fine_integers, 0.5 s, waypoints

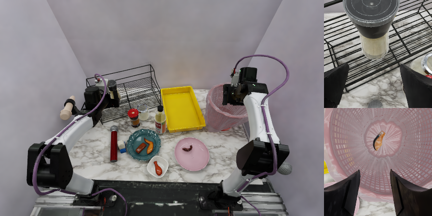R 420 -370 257, 63 -8 -78, -7 -100 4, 52. L 471 289 216, 94 -3 -35, -4 -100 0, 87. Camera -104 -24 846, 63 1 -78, 2 -100 0
42046,-37006,25663,29009,-750,10281,5178,47084,28926,21553,25648,-462,17771,8660

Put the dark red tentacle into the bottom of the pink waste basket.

34376,-29535,22679,27479,8795,8064,5182,47082,28926,21549,25650,-462,17769,8740
